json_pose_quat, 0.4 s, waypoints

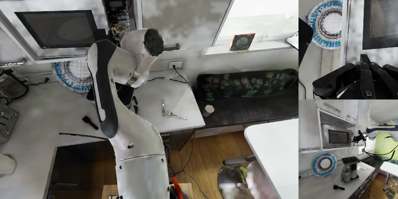R 657 188 603, 63 60 -50, 57 9 82, 0. Camera 110 -3 1000, 55 0 -84, 0 -100 0
{"arm": {"position": [0.657, 0.188, 0.603], "rotation": [0.116, 0.469, 0.727, 0.488], "gripper": 0.000}}

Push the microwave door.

{"arm": {"position": [0.691, 0.206, 0.603], "rotation": [0.118, 0.469, 0.727, 0.487]}}
